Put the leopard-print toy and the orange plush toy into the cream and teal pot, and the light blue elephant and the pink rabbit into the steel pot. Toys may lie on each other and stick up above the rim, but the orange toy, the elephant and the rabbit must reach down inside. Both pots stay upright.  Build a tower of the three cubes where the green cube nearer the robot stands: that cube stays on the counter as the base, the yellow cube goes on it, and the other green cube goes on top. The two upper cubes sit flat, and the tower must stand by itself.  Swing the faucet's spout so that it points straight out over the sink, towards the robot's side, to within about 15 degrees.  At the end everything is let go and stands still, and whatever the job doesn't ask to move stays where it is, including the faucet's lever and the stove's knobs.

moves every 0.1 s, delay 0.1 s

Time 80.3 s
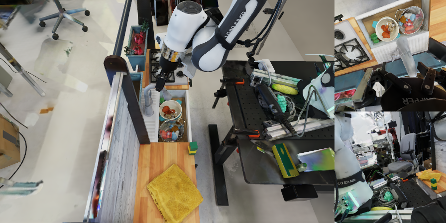C557 R495654385474597501472493404086e594513377

R535453495
R532462497
R528470499
R518482499
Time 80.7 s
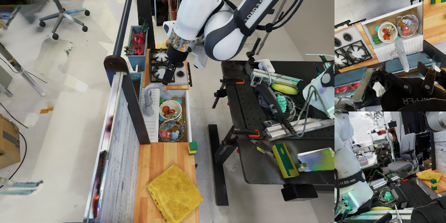C557 R502643384475597501472494404086e601505375

R511490500
R505496499
hold
hold
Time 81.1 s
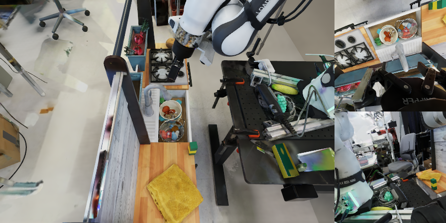C557 R506640384475597502472494404086e606501375

R498499500
R497498500
R497499500
R497499500
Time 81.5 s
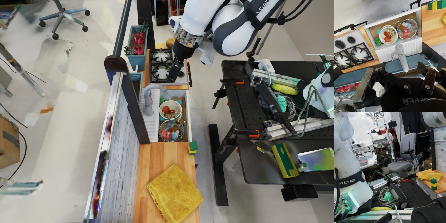C557 R507640384475597501472494404086e606501375

R498499500
R498499500
R498500499
R498500499
hold
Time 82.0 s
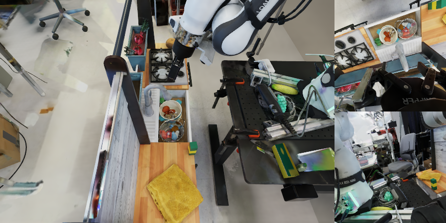C557 R506640384475597501471494404086e606501375

hold
hold
hold
hold
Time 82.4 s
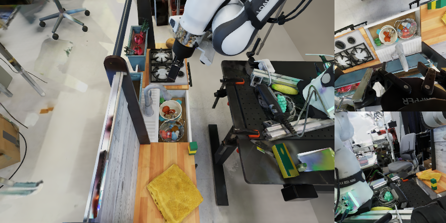C557 R506640384475597501471494405086e606501375

hold
hold
hold
hold
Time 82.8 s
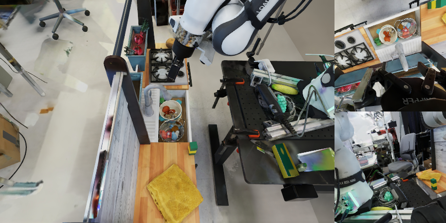C557 R506640384474597501471493405086e606501375

hold
hold
hold
hold
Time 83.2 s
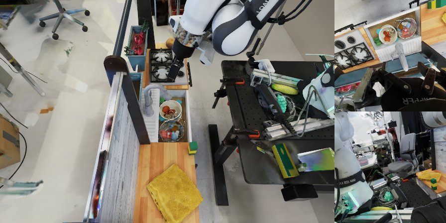C557 R506640384474597501471493405086e606501375

done
